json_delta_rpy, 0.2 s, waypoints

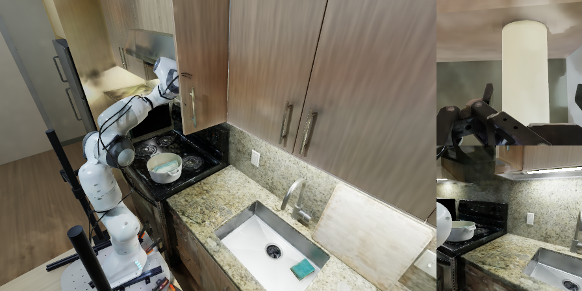R 681 148 740, 88 -15 -45, 17 99 0, 88. Camera -61 -755 1108, 54 64 -54, 77 -64 0

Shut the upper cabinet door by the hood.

{"arm": {"position": {"x": -0.3, "y": 0.6, "z": 0.3}, "rotation": {"roll": -0.1, "pitch": -0.2, "yaw": 0.3}}}
